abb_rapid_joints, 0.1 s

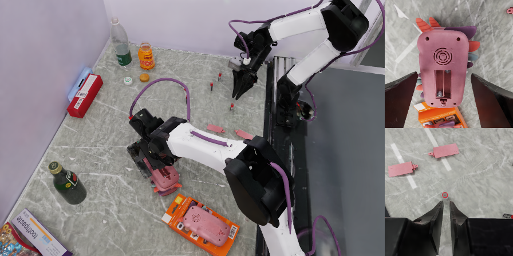R joints -28 68 29 -50 -57 -88, 191 -266 72, 40 74 -54, 88 -48 0, 12. L joints -31 119 92 -39 5 11, 386 58 69, 30 -29 -91, -69 -73 0, 85. Camera 216 461 850, 10 -58 -81, -98 -19 1
T_ROB_R: MoveAbsJ [-27.8,67.7,28.7,-49.6,-57.0,-88.2], vmax, fine, tool0;
T_ROB_R: g_MoveTo 11.6;
T_ROB_L: MoveAbsJ [-31.4,119.2,91.7,-39.4,5.0,10.8], vmax, fine, tool0;
T_ROB_L: g_MoveTo 85.3;

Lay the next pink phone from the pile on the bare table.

T_ROB_R: g_MoveTo 10.8;
T_ROB_L: MoveAbsJ [-31.4,119.1,90.5,-37.7,5.0,10.8], vmax, fine, tool0;
T_ROB_L: g_MoveTo 85.6;
